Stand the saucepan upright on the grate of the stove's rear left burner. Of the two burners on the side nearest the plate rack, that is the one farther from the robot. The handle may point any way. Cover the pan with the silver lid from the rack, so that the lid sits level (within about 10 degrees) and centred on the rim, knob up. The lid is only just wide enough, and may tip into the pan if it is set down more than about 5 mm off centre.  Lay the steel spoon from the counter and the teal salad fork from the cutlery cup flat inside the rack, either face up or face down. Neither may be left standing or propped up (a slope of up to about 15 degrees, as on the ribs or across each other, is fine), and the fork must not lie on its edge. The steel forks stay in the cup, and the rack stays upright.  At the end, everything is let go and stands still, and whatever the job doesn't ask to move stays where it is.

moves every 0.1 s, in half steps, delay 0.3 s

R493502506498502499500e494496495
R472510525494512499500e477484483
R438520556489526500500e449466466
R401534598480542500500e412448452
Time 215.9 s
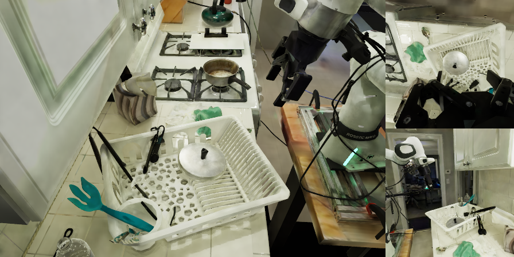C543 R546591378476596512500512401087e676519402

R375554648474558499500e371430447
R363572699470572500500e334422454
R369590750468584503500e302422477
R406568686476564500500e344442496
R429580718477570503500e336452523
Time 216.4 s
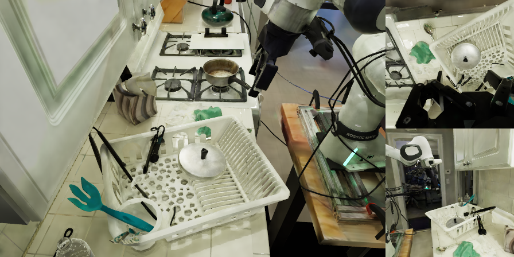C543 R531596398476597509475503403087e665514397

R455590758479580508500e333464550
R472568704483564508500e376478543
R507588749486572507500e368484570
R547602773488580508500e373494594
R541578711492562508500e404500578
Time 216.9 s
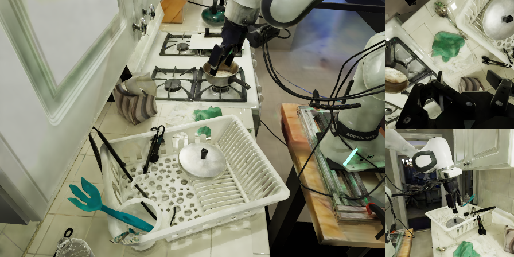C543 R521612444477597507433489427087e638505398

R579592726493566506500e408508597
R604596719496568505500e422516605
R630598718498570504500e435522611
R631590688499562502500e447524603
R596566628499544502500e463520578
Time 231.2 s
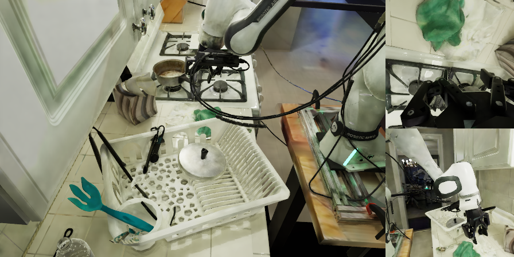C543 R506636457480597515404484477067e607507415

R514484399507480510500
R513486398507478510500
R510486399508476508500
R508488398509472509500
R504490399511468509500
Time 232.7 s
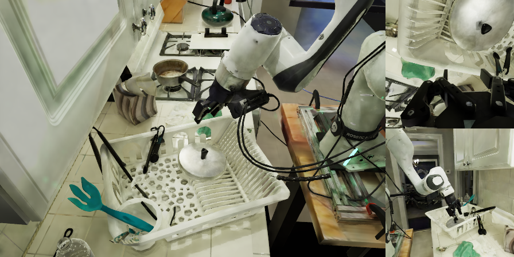C543 R509634403465592519429487431067e619504402

R508518449497492503500
R508520449497494503500
R507520450495494502500
R504520456495494502500
R502518461495496502500
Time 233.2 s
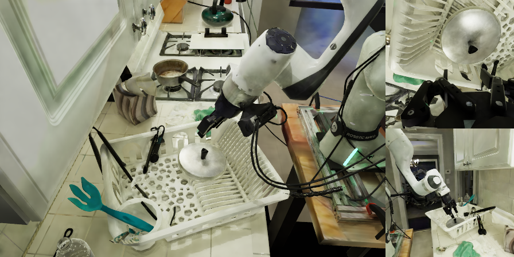C543 R511636392462590519433487427067e619504400

R500516465496496500500
R499514467494496499500
R497512468494496499500
R497512468
R496512470
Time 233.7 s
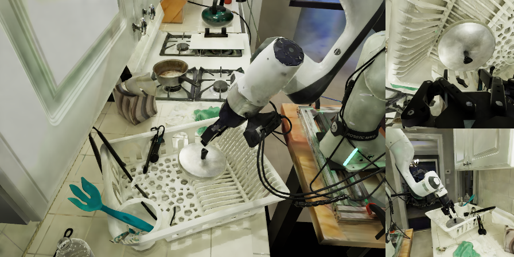C543 R513639387461590519434487426067e617504399

R495510476
R495508482
R493506486
R493506486
R494504484
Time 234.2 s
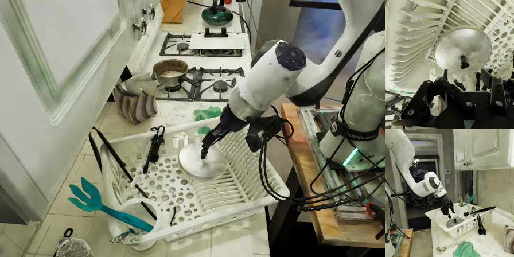C543 R513640385461590518434487426067e616504399

R495504487
R496504489
R499502493
R500502496
hold
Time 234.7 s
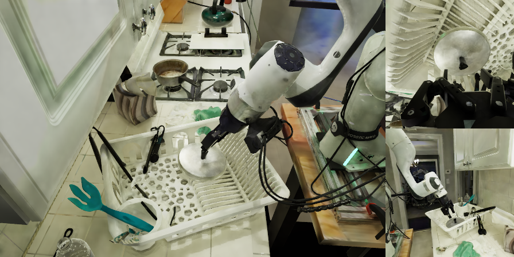C543 R512640384461590517435486426067e615505399

hold
hold
hold
R497508503
R491520505
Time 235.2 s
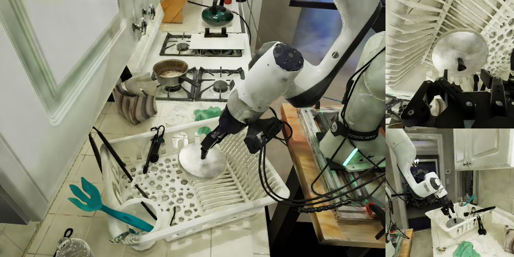C543 R512641383461591516435485425067e614505400

R487532505502498501500
R482540505
R479546504
R474546504499498497500
R476542505
R478536505
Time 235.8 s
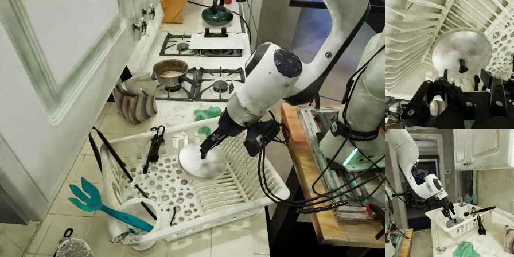C543 R511645384459590516437485424067e608506402

R484528506
R488520508
R491512509504504500460
R493506510504504500460
R495502511504504500460
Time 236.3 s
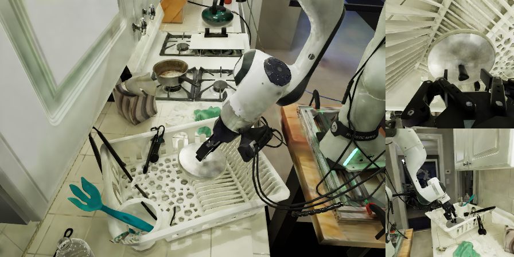C543 R508651383460591514438485423067e600508407

R497502512504502500460
R497502512504502500460
R499502508504502500461
R500502504502502501471
R500502500502500501477
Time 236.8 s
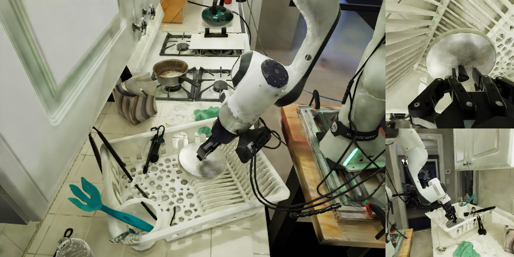C543 R508651384460591515437485424029e598509408

R500502500502500501477
R500502500500500500477
hold
hold
hold
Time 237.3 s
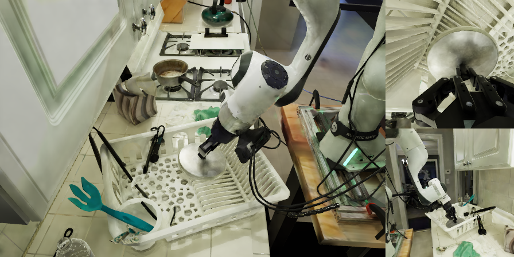C543 R507651385460590516437485424023e599509408

hold
R500486500
R499470497
R499456497
R499442497
R504436495
R511434496
R517436497
R520438500
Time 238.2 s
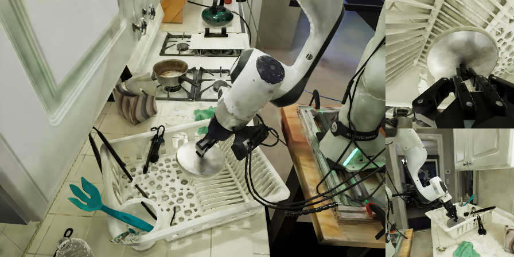C543 R505647385462591516435486425023e602508406

R521440503503496503490
R520440505503496503490
R520438509503496503490
R519436515
R521430522
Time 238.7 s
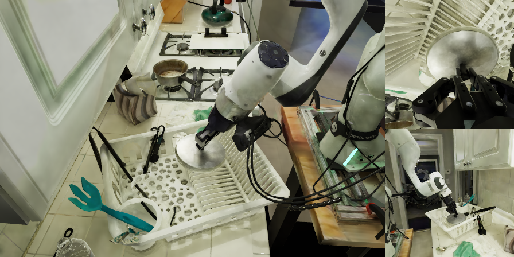C543 R506639384462591516435486425023e611505401

R525424527
R527420527
R530420526
R526440520
R522460514
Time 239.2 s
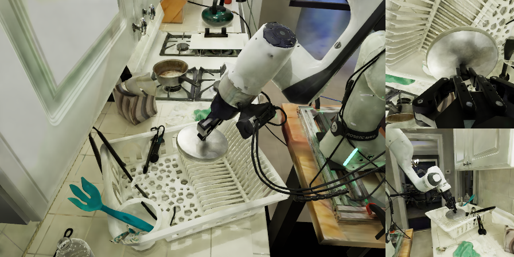C543 R507629386462591516435486425023e622504398

R519478511
R516488507
R512492508
R510492507
R508490506
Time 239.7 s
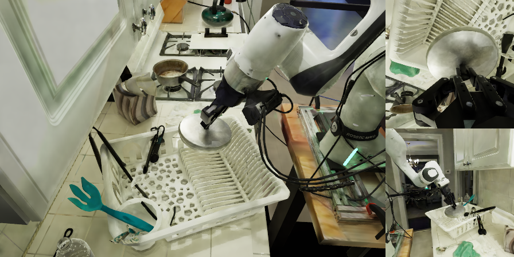C543 R509622387461590517436486425023e631504398

R506492505
R505494502
hold
hold
hold
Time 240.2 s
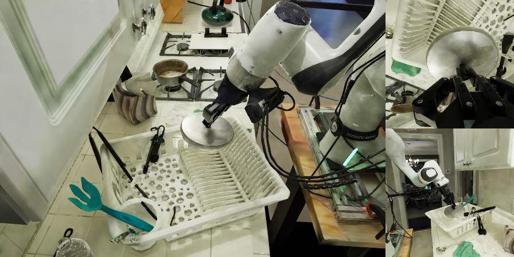C543 R510621388460590517437486424023e633504397

R497502497
R497502497
R497502497
R497502497
R496502498
R496502498
R496502498
R497502521
R496504544
R497504571
R499506591
R498506598
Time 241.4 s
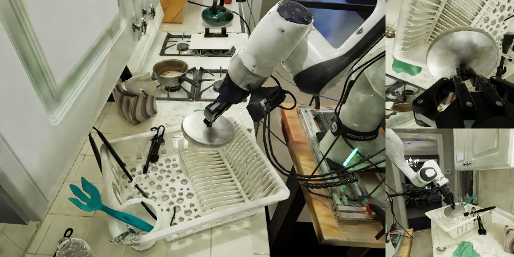C543 R511621390460590517437486424023e634504397

R499506600
R498506598
R498504598
R496506597
R494506596
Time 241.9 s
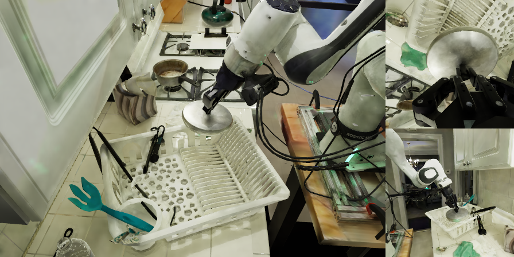C543 R511621407462591517436487424023e634504400

R492508597
R490508596
R487508597
R483508597
R477506599502498501490
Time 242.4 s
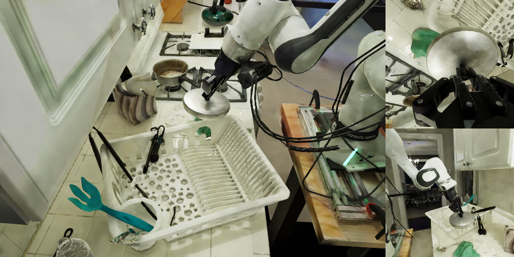C543 R511622424462591517436487424023e632504404

R473506600
R469508600
R466508601
R464510600502500501490
R463512597
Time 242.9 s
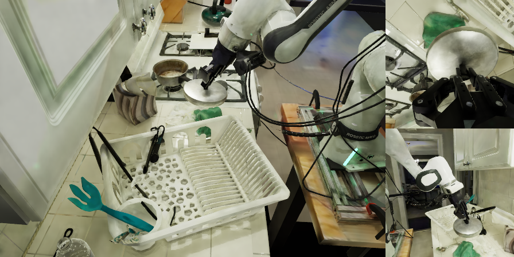C543 R510623441462591516436487424023e627504408

R458512593504498500490
R456512594
R452512593
R451512594504500500490
R449514595
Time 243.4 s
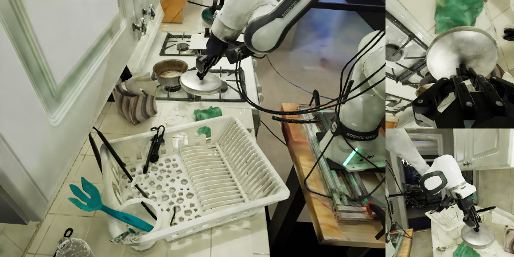C543 R506625458464592517436488424023e618504413

R446514596505500498490
R446516596506500496490
R445516598507500494490
R445518598505500494490
R444518600505500494490
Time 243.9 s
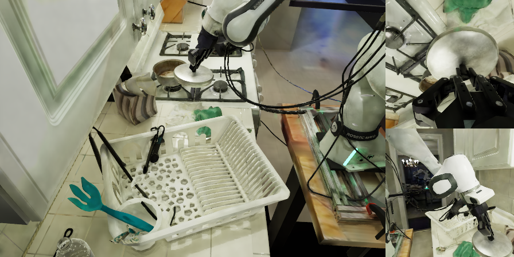C543 R498627473464591518436489424023e606507416

R444518600505500494490
R443518599505500494490
R443518597503500493490
R442518597503502493490
R440518596502502495490
